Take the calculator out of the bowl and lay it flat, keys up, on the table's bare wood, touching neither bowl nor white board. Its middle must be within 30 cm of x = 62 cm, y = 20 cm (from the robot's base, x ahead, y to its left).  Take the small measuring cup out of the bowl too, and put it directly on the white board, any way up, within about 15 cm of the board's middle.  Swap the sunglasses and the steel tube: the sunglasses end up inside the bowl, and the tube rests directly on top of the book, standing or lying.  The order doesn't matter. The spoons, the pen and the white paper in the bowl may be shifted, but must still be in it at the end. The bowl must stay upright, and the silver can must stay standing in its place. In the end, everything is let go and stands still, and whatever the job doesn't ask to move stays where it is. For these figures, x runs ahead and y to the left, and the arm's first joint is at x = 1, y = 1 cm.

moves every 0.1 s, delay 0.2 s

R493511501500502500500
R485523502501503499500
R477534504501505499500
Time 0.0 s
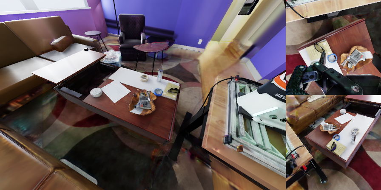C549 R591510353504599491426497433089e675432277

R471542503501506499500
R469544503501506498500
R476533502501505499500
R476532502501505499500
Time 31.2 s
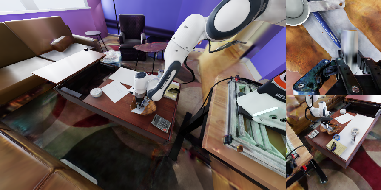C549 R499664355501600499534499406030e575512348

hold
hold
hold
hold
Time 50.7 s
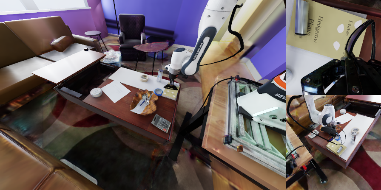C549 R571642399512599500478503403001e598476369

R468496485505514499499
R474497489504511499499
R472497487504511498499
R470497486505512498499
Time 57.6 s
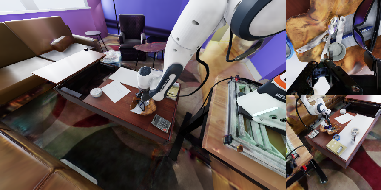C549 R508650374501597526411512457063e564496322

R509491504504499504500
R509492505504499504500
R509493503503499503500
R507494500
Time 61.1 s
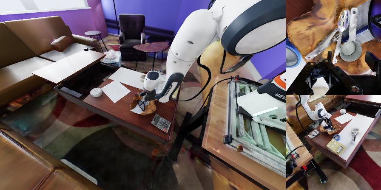C549 R513656381494595532405504470067e564504321

R490516505500500504500
R490516505500500504500
R490516505500500504500
R490515505499501504500
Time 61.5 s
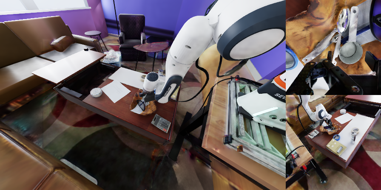C549 R512659382493594532405504470067e564507322

R491512504499501503500
R491509503499501503500
R492507502
R493506501
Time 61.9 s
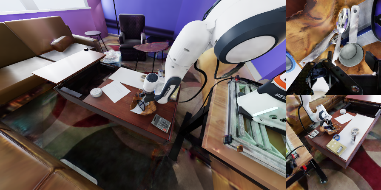C549 R512661383493594532405503470067e564509323

R494506501
R495506501
R497505501
R498503501
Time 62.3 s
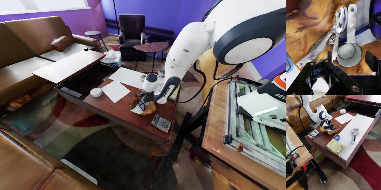C549 R511662383492594532404501472067e565511323

R498501501
hold
R499498500
hold
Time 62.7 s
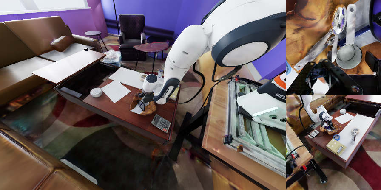C549 R510663384491594532404501471067e565512324

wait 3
R502499499
R502499500
R502499500
R502499500500500500460
R502499499500500500460
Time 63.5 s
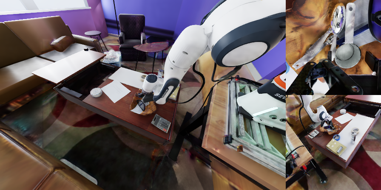C549 R510663384491594532404500470067e565512324

R502499499500500500460
R502499499500500500460
R502499499500500500460
R502499499500500500460
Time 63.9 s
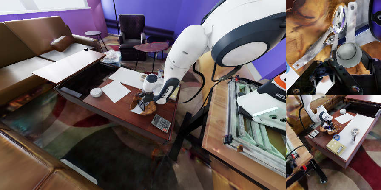C549 R510663384490594532405500470052e565512324

R502499499500500499460
hold
hold
hold
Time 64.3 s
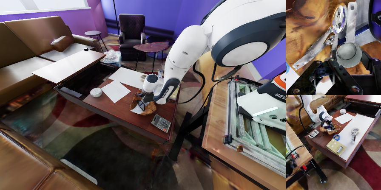C549 R510663384490594532405500470052e565512324

hold
hold
hold
hold
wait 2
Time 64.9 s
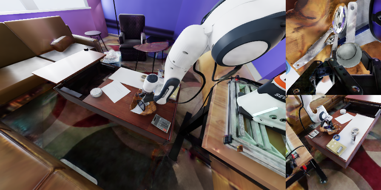C549 R510663383490594531405500470052e565511324

R500486500
R499472500
R501452507
R503437514
R508446527499503501490
R513460538498505501490
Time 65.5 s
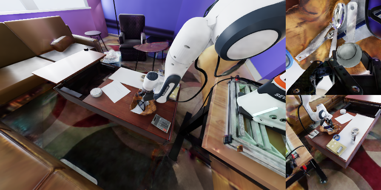C549 R510654385490594532405500470052e565504324

R517477546497506502490
R513490536497504502490
R510497536497504502490
R507500537497504502490
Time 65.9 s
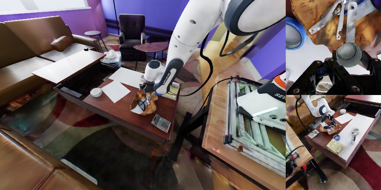C549 R514644396491595531403499475052e566494330

R505500543497504503490
R500500537498503503490
R500500542498503503490
R500501545498504503490
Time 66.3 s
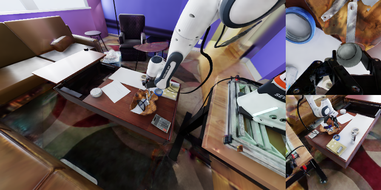C549 R519644405492596529402498480052e570494339

R501501550497504503490
R499502542498503503490
R500504545499503503490
R501506547499504503490
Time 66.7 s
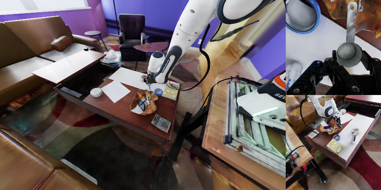C549 R522643416492596526401496484052e574494348

R502508551499505504490
R499508544499504504490
R500518544499503504490
R500528544500503503490
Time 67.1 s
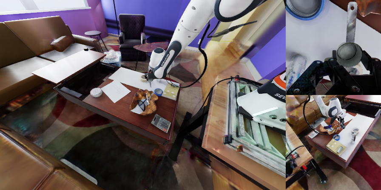C549 R524642427492597524401494489052e579496355

R499532541500503503490
R497539533501502503490
R495542524501501503490
R493541518502501503490
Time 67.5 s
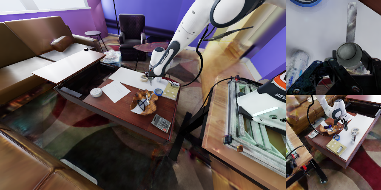C549 R527647435492597522401494492052e583503360

R492536515502501502490
R492531514502501502490
R493525515502501502490
R494521515503501503490
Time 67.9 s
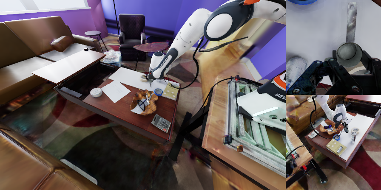C549 R526656436492597521401494492052e585513361

R495519514503501503490
R496515513502502502490
R497514513502502502490
R497514513502502502490
